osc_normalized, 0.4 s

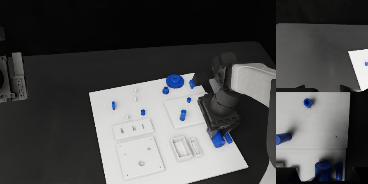R 285 -273 35, 20 3 -98, 14 -99 0, 30. L 342 251 218, 74 -1 -67, 1 -100 2, 74. Camera -126 4 706, 67 -8 -74, -13 -99 0

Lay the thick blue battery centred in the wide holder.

[-0.008, 0.027, 0.232, 0.003, 0.008, 0.001, 1.00, 0.000, 0.000, 0.000, 0.000, 0.000, 0.000, -0.99]
